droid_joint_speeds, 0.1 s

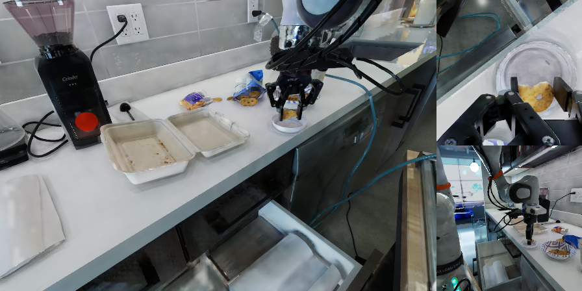R joints -13 -6 4 -154 2 148 43, 407 -60 30, -1 1 -100, 81 59 0, 41. Camera 239 466 301, 52 -65 -56, -81 -58 -8

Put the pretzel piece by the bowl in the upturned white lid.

[0.00, 0.01, 0.00, -0.01, 0.00, 0.01, 0.01, 0.98]
